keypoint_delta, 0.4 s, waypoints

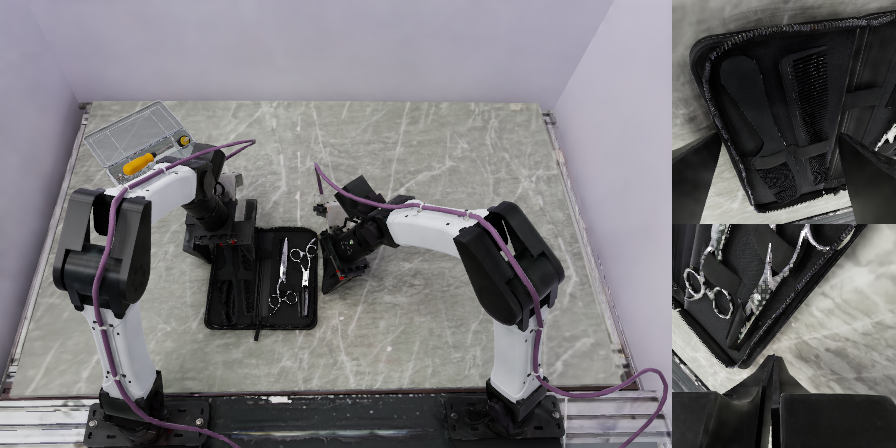R 14 931 415, -59 81 -7, 70 55 46, 0. L -179 936 482, 24 97 7, 97 -23 -3, 88. Camera 960, 3 86 51, 100 -4 0

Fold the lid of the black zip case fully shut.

R504514510499498491499499491 L505505501514491498508502503
